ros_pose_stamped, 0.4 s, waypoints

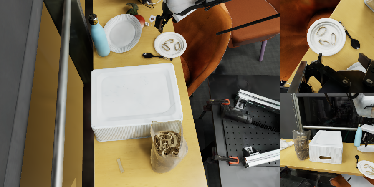R 566 -431 161, 2 0 -100, 70 71 1, 89. Camera 640 332 985, 4 -44 -90, -100 -6 -1
pose: {position: {x: 0.5659, y: -0.4308, z: 0.1613}, orientation: {x: 0.379, y: 0.925, z: 0.002, w: 0.008}}
gripper: {position: 0.0892}

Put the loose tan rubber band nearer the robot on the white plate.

pose: {position: {x: 0.5583, y: -0.4278, z: 0.1601}, orientation: {x: 0.384, y: 0.923, z: 0.003, w: -0.003}}
